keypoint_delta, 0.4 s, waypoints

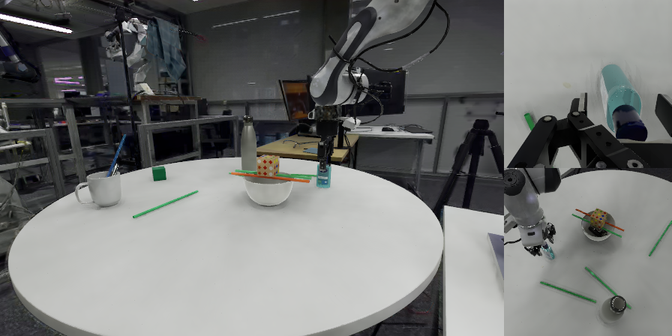R 260 223 884, 1 100 0, -49 0 -87, 68. Camera 299, 0 24 97, 100 2 0

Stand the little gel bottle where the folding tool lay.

R498504502497500497501500505
